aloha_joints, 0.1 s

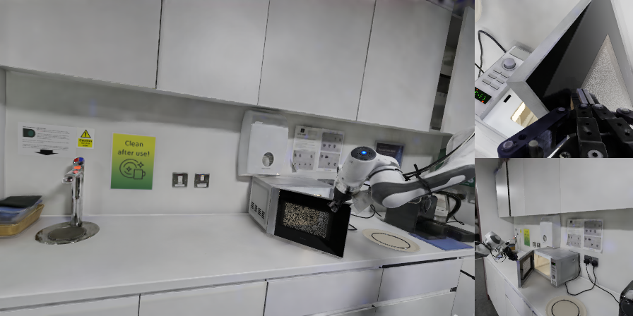R joints 15 -23 9 -141 -44 131 45, 491 99 220, 51 -42 -75, 4 88 -46, 0. Camera -113 967 491, 86 -51 -10, -50 -86 11
[0.259, -0.396, 0.151, -2.463, -0.771, 2.280, 0.777, 0.00]

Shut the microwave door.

[0.134, -0.447, 0.074, -2.593, -1.162, 2.508, 0.655, 0.00]
